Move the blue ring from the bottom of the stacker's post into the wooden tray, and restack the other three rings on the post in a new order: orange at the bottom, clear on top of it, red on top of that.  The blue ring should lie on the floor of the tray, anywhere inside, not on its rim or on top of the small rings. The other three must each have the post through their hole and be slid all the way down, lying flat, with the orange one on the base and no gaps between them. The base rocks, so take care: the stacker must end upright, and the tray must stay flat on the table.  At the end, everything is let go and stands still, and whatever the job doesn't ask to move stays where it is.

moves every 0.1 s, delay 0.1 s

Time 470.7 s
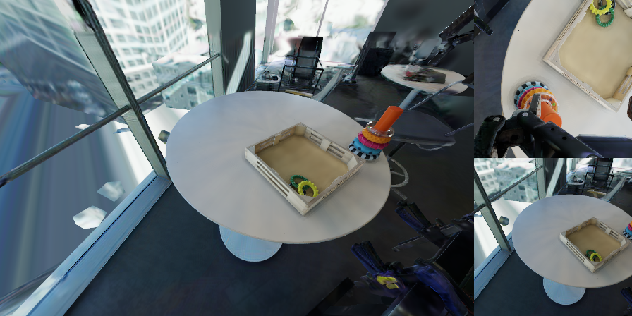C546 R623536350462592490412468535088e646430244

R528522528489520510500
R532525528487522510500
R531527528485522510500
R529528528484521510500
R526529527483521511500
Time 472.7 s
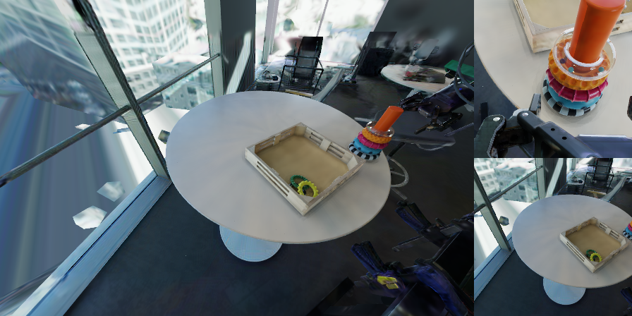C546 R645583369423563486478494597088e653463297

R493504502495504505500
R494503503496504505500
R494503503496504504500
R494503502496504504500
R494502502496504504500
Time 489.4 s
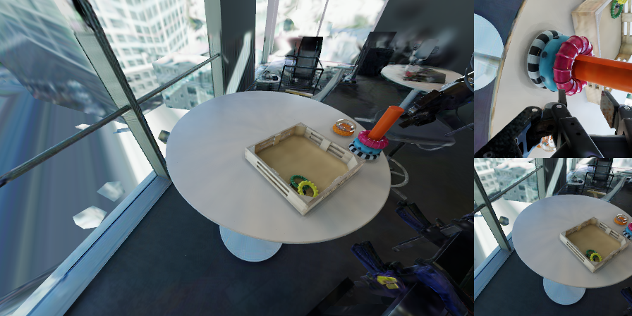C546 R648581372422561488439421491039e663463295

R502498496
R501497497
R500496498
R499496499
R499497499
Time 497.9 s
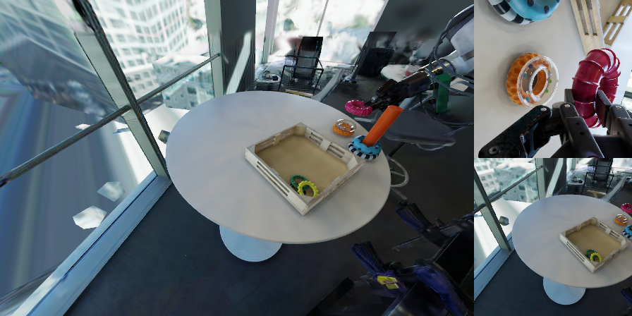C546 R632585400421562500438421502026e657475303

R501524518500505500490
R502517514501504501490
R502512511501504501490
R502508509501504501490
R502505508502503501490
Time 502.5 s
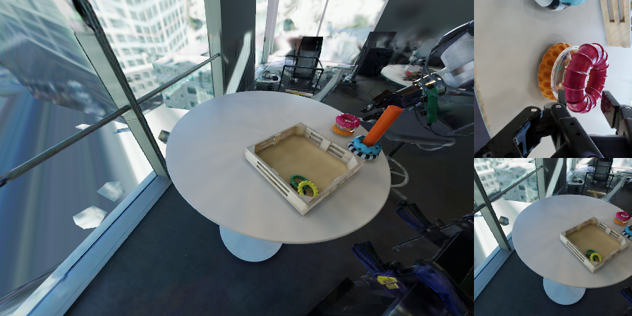C546 R637592402422562505438422503040e660480305

R521476453498490501500
R519479449498489500500
R518480448498488500500
R517482449498489500500
R513485460498491500500
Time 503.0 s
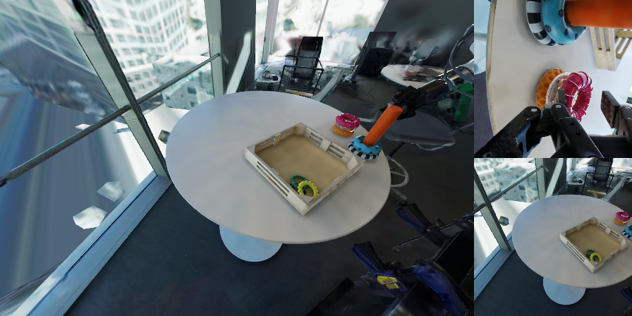C546 R644584389422562498438422497040e663471300

R512487464498492500500
R511489468497492500500
R511491470497493500500
R511492473498494501500
R510493477498494501500
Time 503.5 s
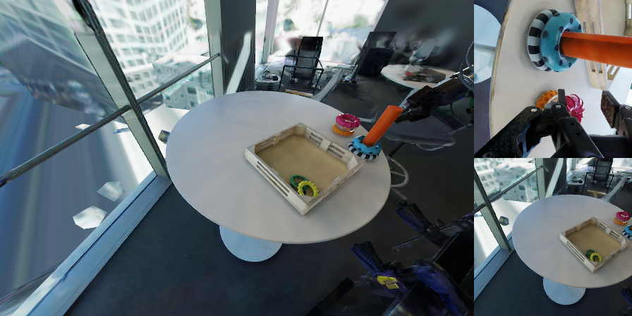C546 R647581379422562493438422493040e663465296

R509494481498495501500
R507497484498495500500
R506499485498495500500
R505501484498495500500
R504502484498495500500
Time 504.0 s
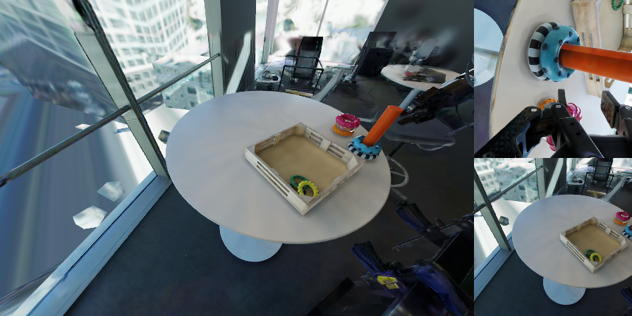C546 R648580375422562491439421491040e663463295

R505502485498496500500
R505501488498496500500
R506499490498497500500
R506498492498497499500
R507497493498497499500
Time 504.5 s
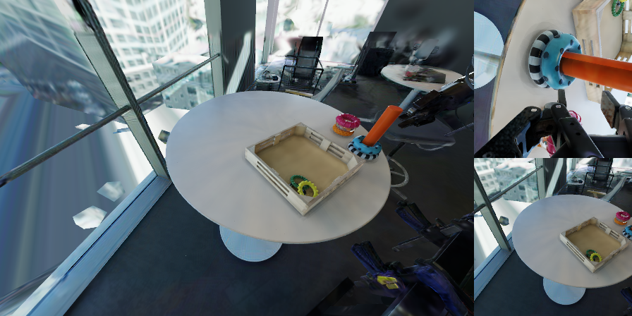C546 R648581373422561489439421491040e663463294

R507497494498497499500
R507498494498497499500
R505498495
R504498497
R502498500
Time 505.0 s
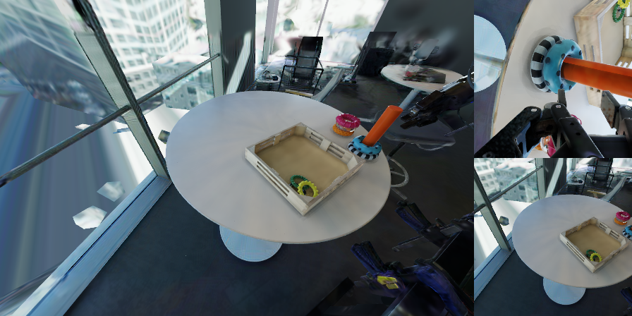C546 R649581371423562487439422490040e663463294

R501499502
R500499503
R499500503
R499501503
R499502502
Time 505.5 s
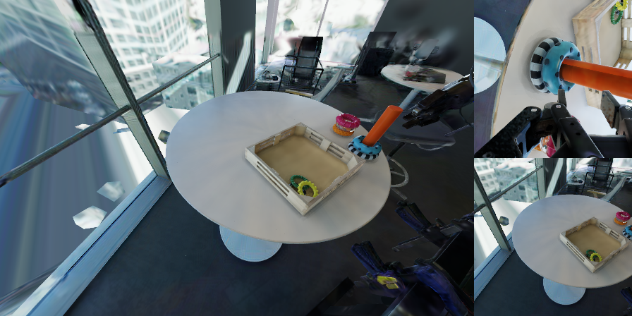C546 R649580371423562486439421490040e664463294

R499503501
R499503501
R499503501
R499503501
R499502501
hold
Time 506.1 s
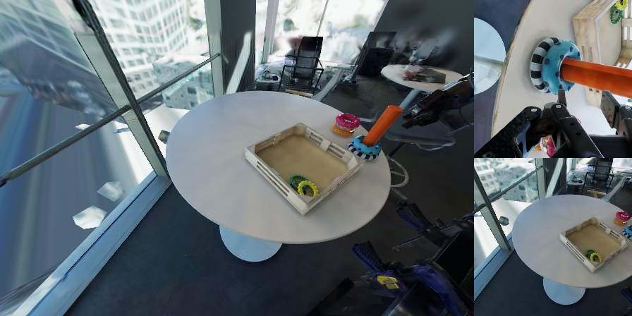C546 R649580371423562486439421491040e664463294

hold
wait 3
R495508499
R490517499
R484528498
R480537499
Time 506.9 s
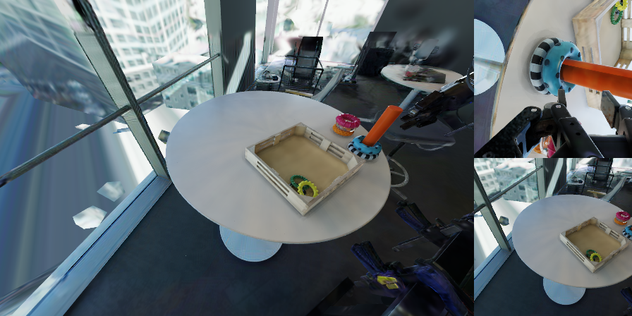C546 R648582371422561485439421491040e664464295

R478542500
R478541501
R482532502503502500500
R484526503504502500500
R487520504504502500500
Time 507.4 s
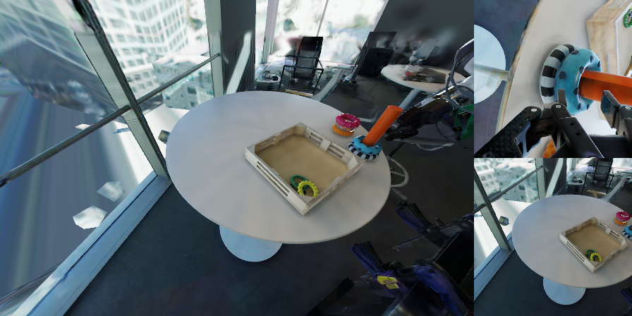C546 R641595369423561483439421492040e663470299

R489517504504502500500
R490515504504502500500
R491513503504502500500
R493511504504502499500
R494510504504502499500
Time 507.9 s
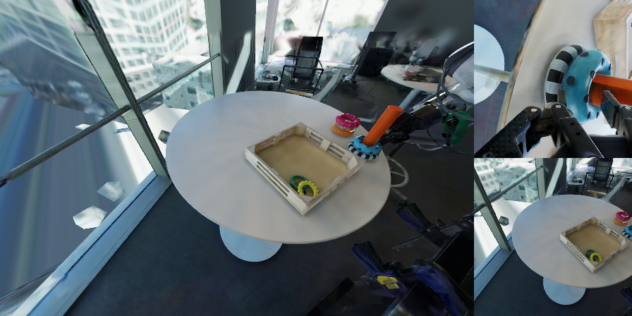C546 R637600369422560483440420492040e662472301

R494510504504502499500
R495511503504502499500
R495512501504502500500
R497511501503502500500
R497509502503502500500
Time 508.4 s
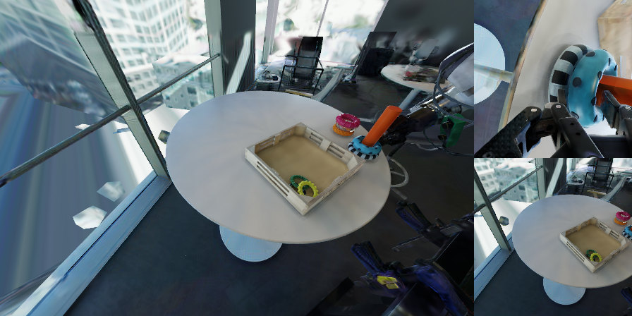C546 R636602369422561483440421492040e662473301

R498506503504502499500
R498504504504502499500
R498504504504502499500
R498503504504502500500
R498503502503502500500
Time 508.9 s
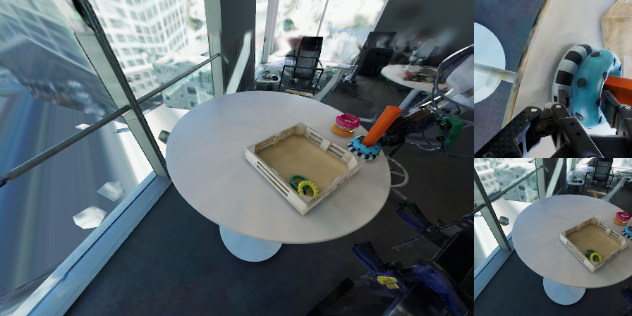C546 R636603369422561484440421491040e662474302

R499503499
R500502497
R501500497
R501500497
R501500497
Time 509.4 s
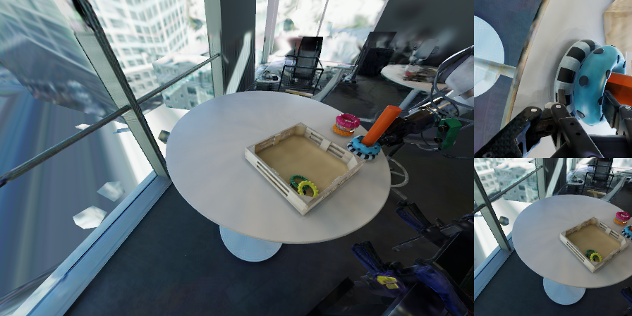C546 R635604370422561487440420490040e662474302

R501500497
R501500497
R501500498
hold
hold
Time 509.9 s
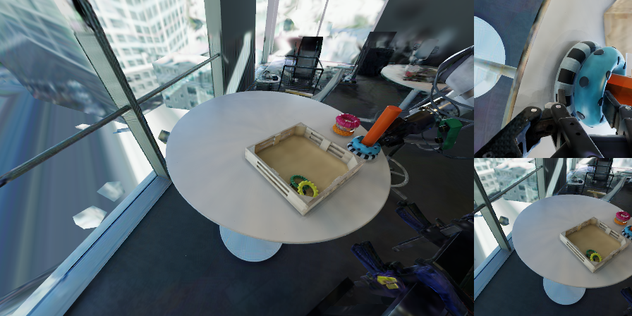C546 R635604369422561487440421491040e661473301

hold
hold
R500499500500499499475
R500498499500499499475
R500498499500500499478
R499501498499500500485
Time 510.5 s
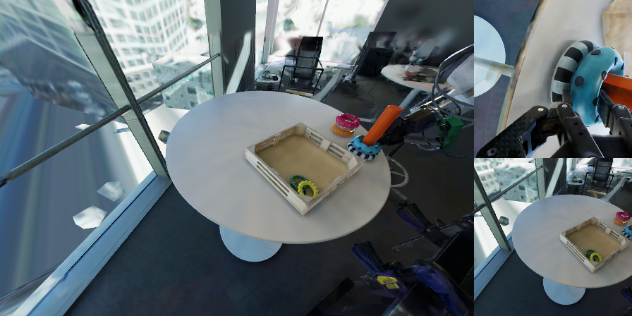C546 R635603370422562487439421490030e661473301

R499501498499500500486
R498500498499500500486
R501499496
R504497494
R504486493
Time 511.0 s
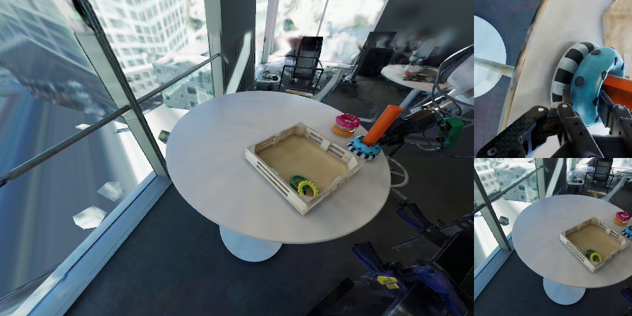C546 R635603369422562487439421491030e661472301

R504475494
R502462495
R501452497
R499440496
R499433494
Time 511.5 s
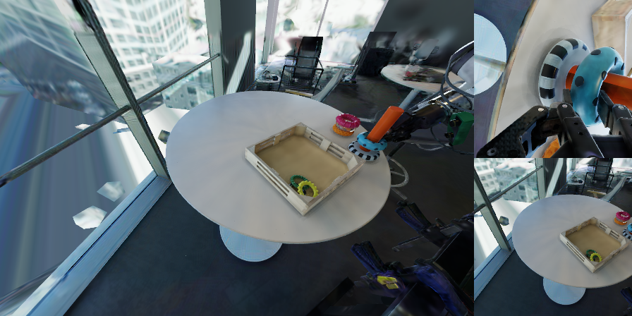C546 R636596369423562489438422490030e660466297

R499428493497498501490
R499426493497498501490
R499426493497499501490
R499427493496499500490
R498435492496500500490
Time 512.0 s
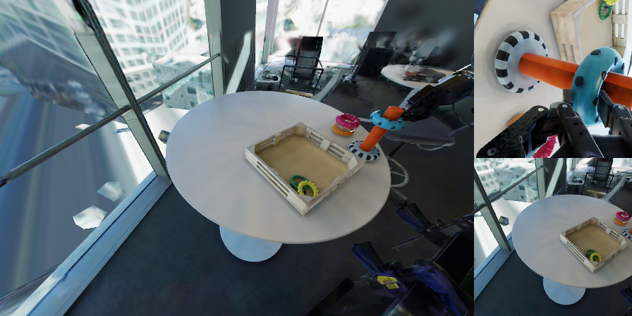C546 R636573369422562489439422489030e658454288

R498442491496500500490
R486453487496503499490
R474462482496506498490
R474473483497506498490
R466482484498509497490
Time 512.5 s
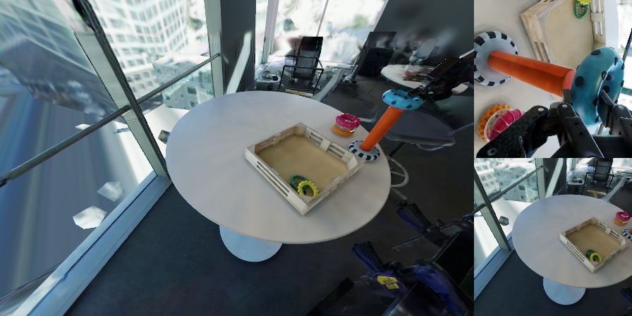C546 R633556367423563491438422491030e655445278

R460488487499512497490
R454492487499514497490
R463493489498511498490
R462496489498511498490
R462500491499512498490
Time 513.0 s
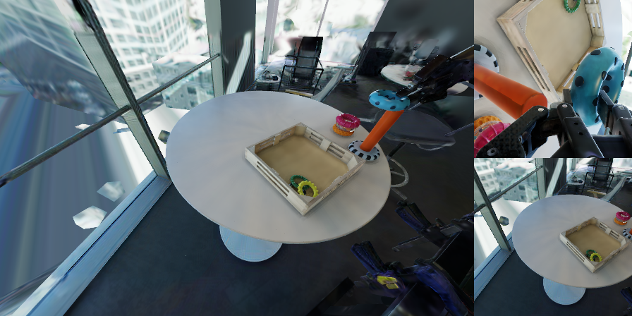C546 R619555362425566499434425499030e649438269

R457504493499513498490
R464502494499511499490
R463506496498510499490
R464510501499510499490
R461515504499511499490
